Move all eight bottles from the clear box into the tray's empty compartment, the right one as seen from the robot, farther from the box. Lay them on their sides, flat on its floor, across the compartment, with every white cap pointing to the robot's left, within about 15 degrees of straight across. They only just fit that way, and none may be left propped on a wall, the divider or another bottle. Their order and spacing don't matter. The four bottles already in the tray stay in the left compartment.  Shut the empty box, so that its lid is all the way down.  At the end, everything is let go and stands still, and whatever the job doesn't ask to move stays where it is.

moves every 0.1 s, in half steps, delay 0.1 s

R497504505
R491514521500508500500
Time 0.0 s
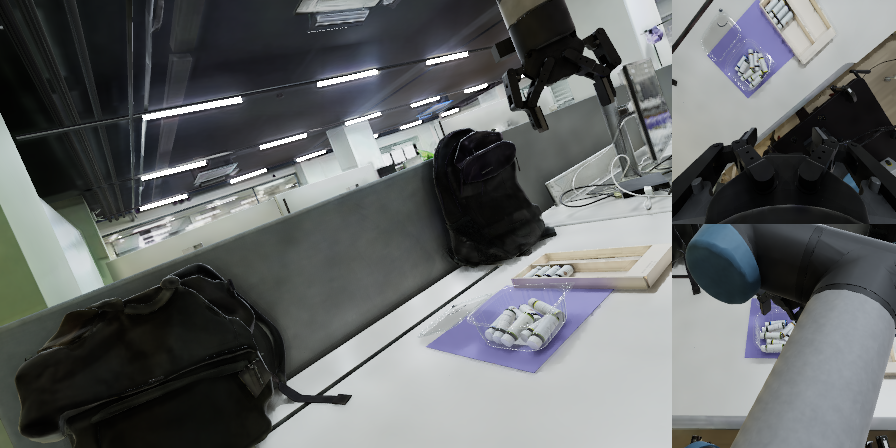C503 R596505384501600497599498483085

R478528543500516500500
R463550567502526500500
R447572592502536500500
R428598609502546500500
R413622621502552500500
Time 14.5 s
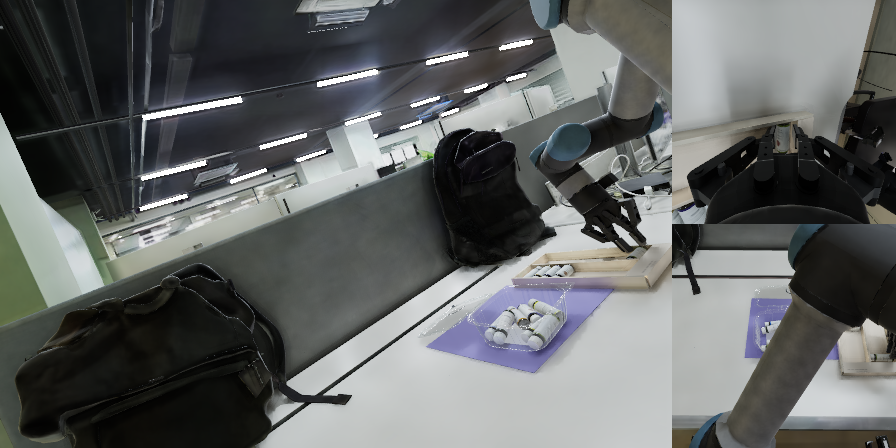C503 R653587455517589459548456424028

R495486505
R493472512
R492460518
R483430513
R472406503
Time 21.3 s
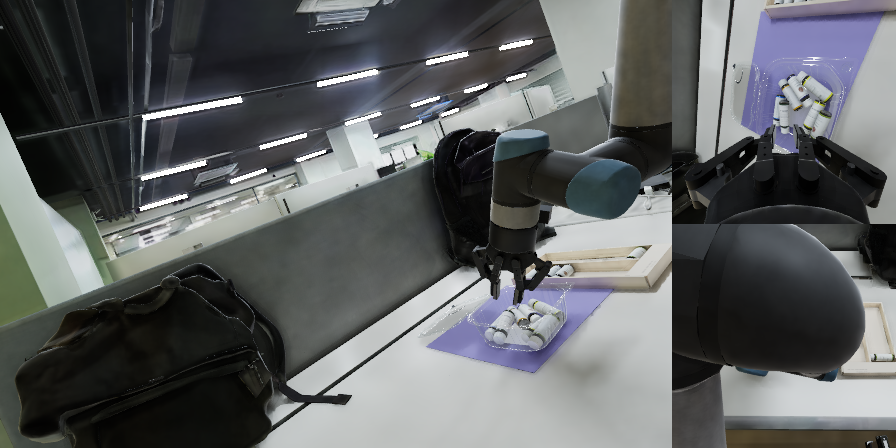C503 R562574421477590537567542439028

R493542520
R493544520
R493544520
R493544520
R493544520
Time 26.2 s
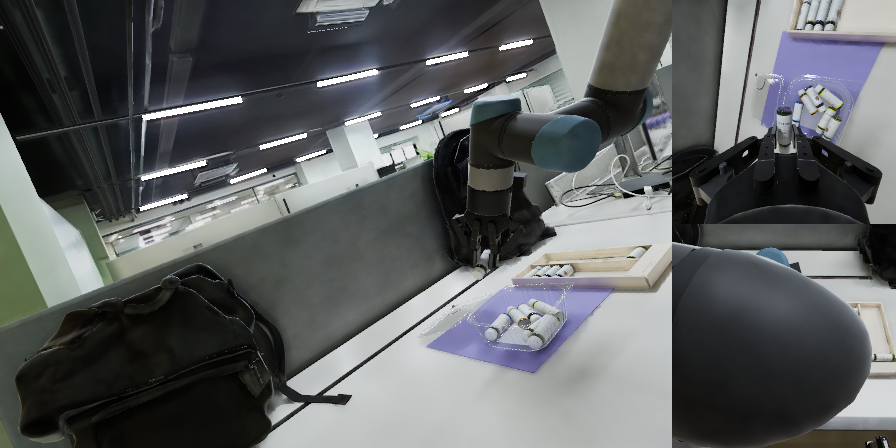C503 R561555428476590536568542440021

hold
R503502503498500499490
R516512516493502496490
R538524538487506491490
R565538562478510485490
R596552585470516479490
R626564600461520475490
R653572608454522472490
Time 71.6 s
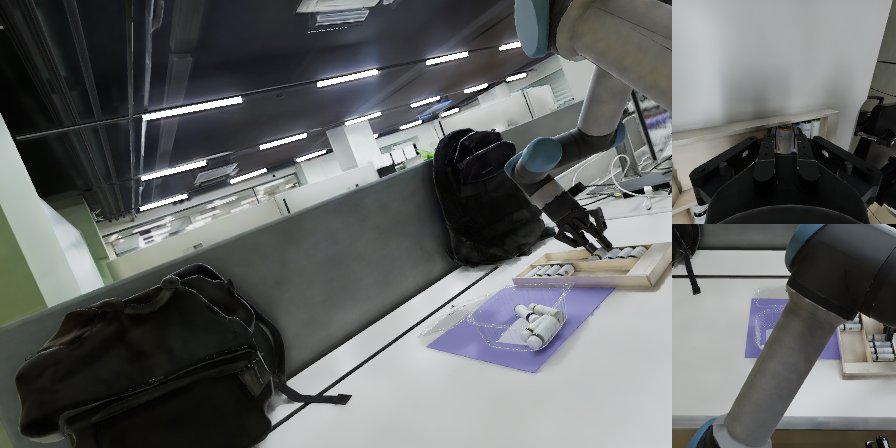C503 R645589470522590462550456425021

R495502497500500500507
R495500497500500500507
R496496499
R494490501
R492474508
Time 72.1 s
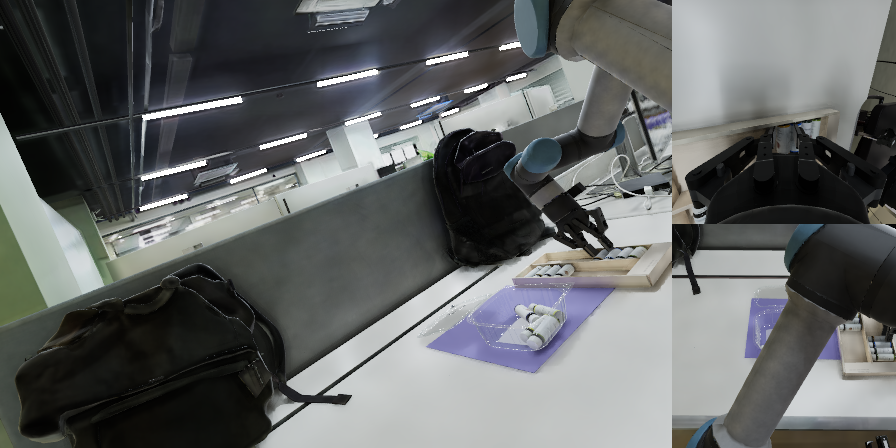C503 R644589470522590462550456425028

R489460515
R487434514
R486412510
R473396499
R460386487
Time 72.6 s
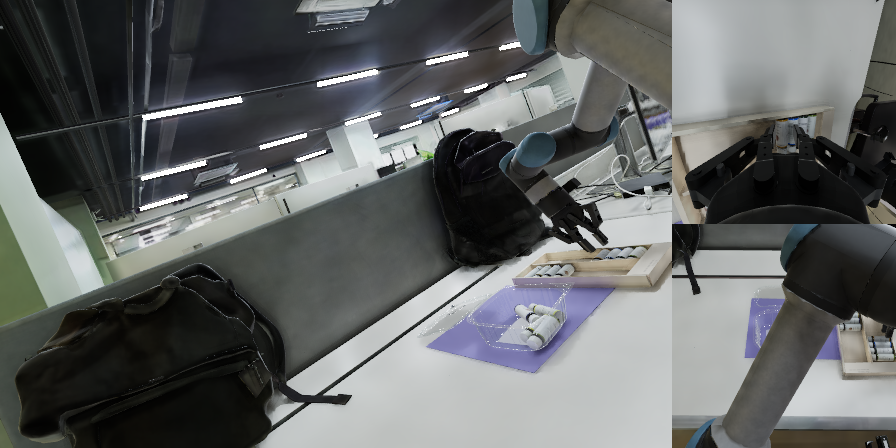C503 R643582471522589461550456426028

R466408488
R473432490
R484458496
R491474498
R496484499
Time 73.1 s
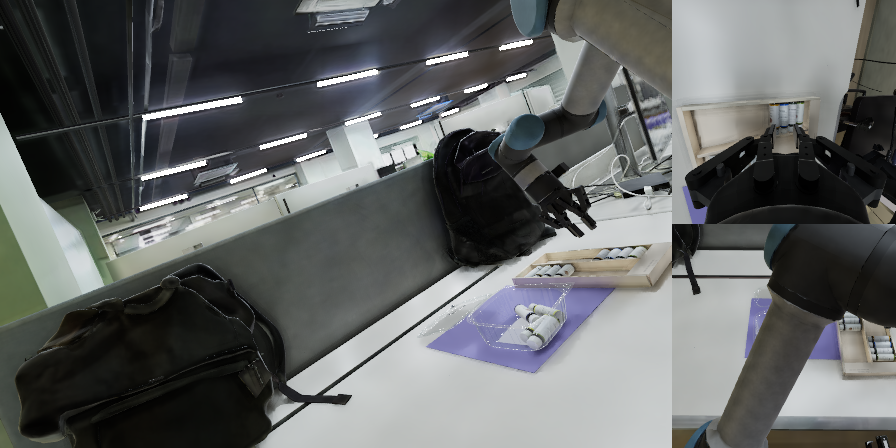C503 R638571469522590461550456425028

R498488500
R500494500
hold
hold
hold
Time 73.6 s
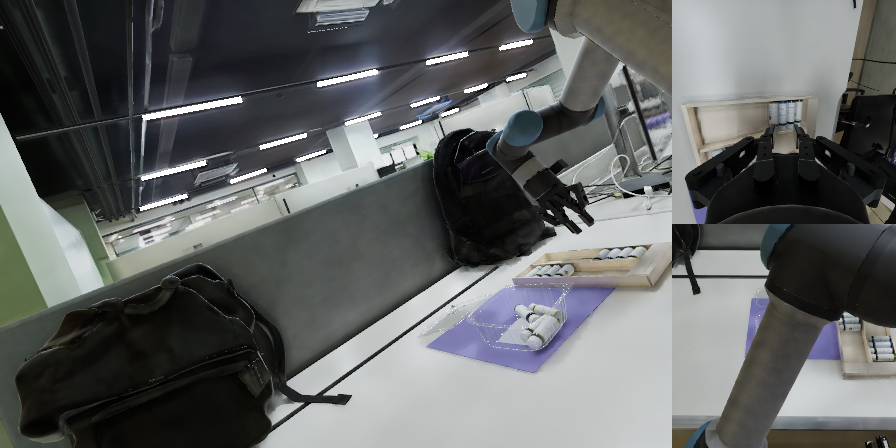C503 R638570469522590462550456425028

R502504501
R502504501
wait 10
R478500495502492501500
R423502482506474509500
R347506458513448517500
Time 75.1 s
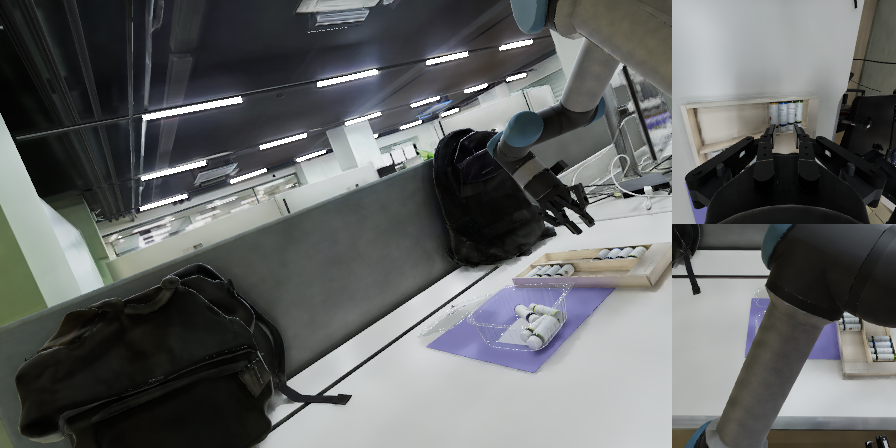C503 R637571469522590462551457426028

R268506422519418526500
R294502428516428523500
R255502394519410528500
R318500414516432521500
R290498379518416524500
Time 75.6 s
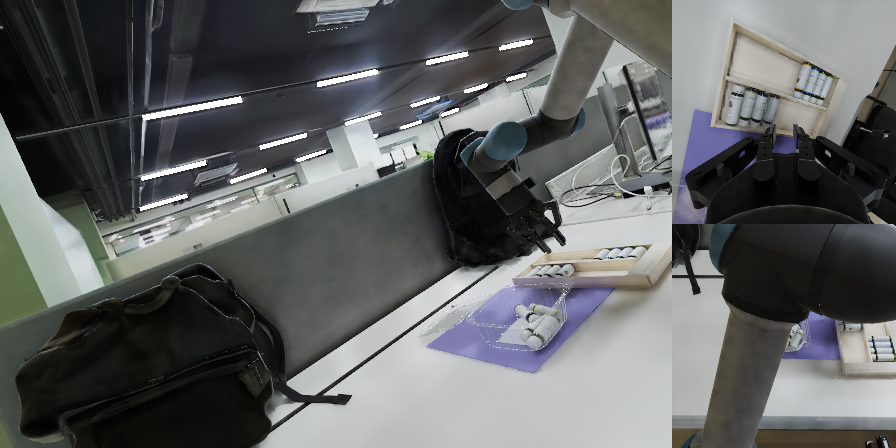C503 R607572459522595478580470448028

R282498353521406526500
R324496375516424521500
R335494366516424521500
R373494387512440516500
R409494418509456510500
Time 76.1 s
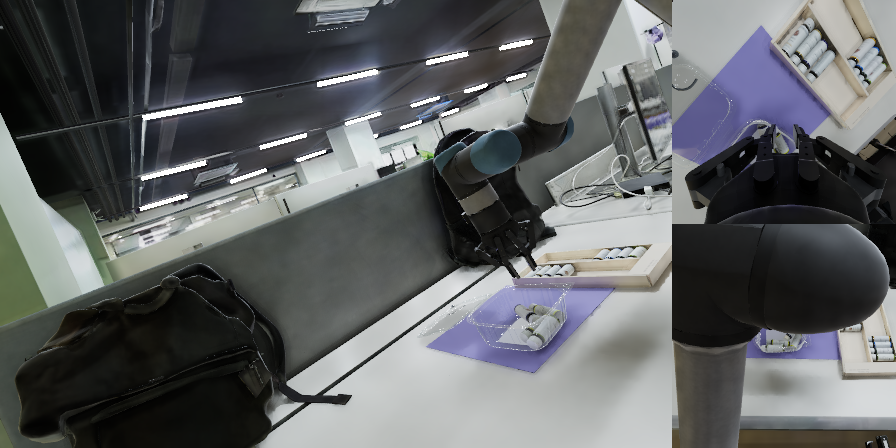C503 R581573441516598494597483482028

R443494444506472507500
R467494467505484503500
R483496482503492503500
R489496488
R492496492
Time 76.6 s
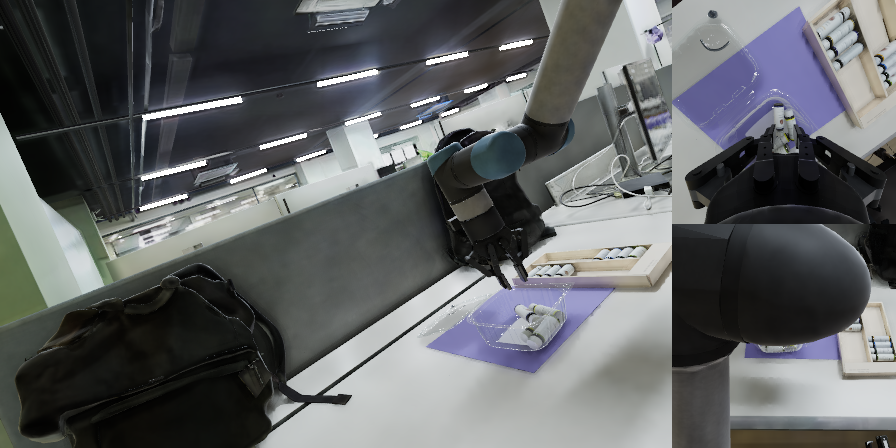C503 R574572434514599499599486493028

R495496495
R497496497
hold
hold
hold
